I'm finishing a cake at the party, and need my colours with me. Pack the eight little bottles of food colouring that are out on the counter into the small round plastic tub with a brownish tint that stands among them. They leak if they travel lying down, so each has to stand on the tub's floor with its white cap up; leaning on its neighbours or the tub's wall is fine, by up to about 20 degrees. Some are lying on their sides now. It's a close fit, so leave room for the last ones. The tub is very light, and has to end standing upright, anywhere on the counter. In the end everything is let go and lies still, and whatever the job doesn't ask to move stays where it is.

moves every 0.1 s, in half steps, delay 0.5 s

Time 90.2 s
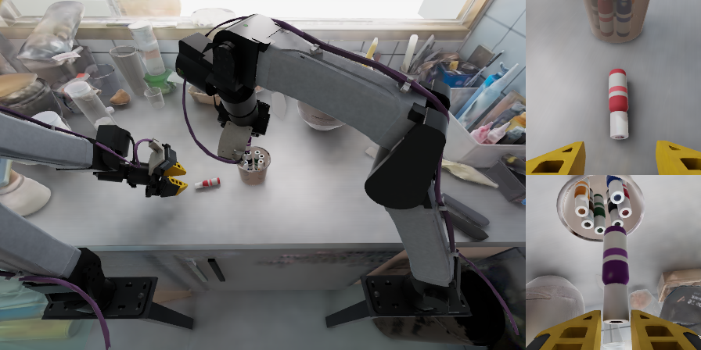C552 R490583349505586552404491525015 L444622340581553524529500404040

R508512498498500492490
R504504500
hold
hold
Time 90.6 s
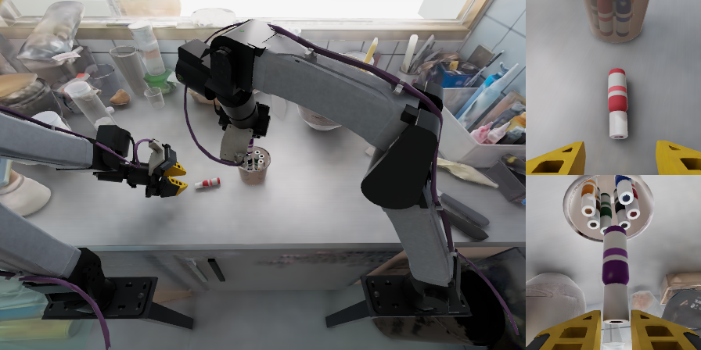C552 R491585349509585552403496524015 L445622340581553524529500404040

hold
R502512499 L511522504
R503526501496502502490 L523542507
R501532502 L529554508
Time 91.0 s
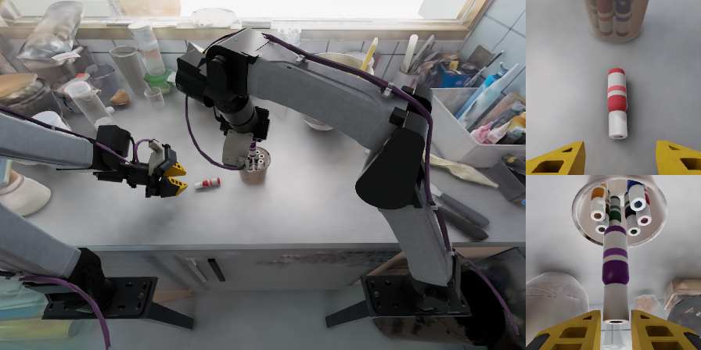C552 R492588349513585551403501524015 L445622340581553524529500404040

R494518505501502511490 L529552510
R489510505503500514490 L522534518507498501500
R487498506503500516490 L514520520509498500500
R486482507504500518490 L511508517509498500500
R487470506505500520490 L508502512507498501500
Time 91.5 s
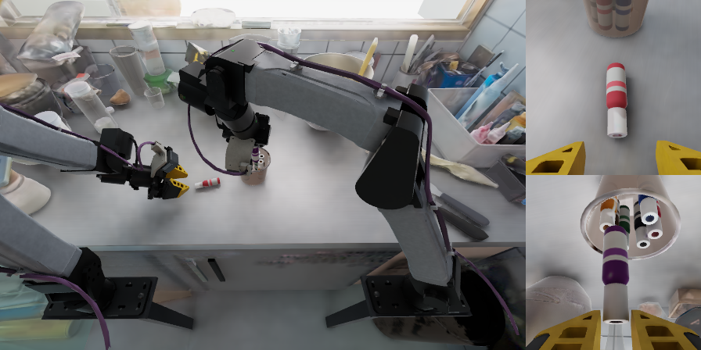C552 R493593349518586549403506524015 L446626339581554523529497404040

R488466503504500518490 L506500508505498502500
R492468502503500516490 L506500504
R492468502503500516490 L505502502
R492468502503500516490 L505502502
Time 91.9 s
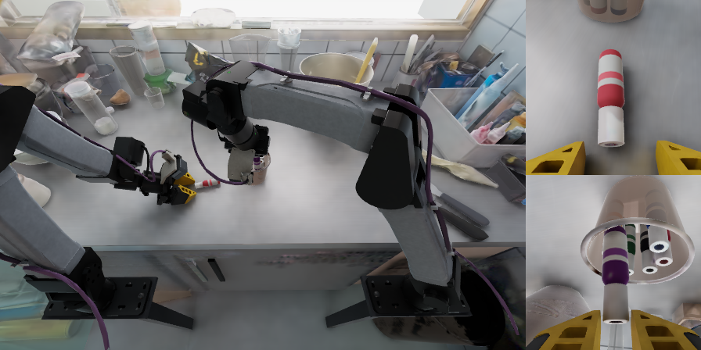C552 R494600348520586547403509523015 L448632340581554522528496404040

R492472502503500514490 L505500502
R494482501500500509490 L502500504
hold
R498508501
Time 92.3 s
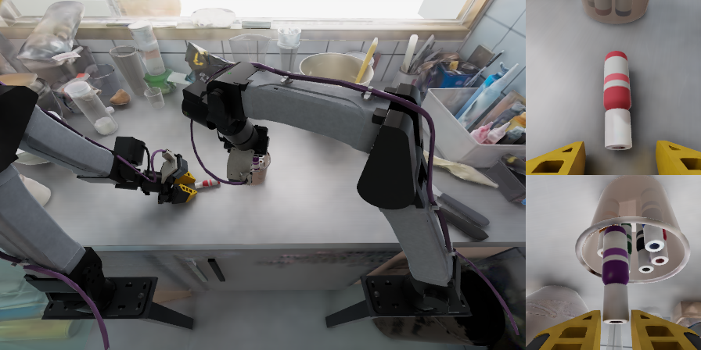C552 R493600349518586548403508523015 L449632341581553523529497404040

R499506503
R499506503
R502504504
R500504504
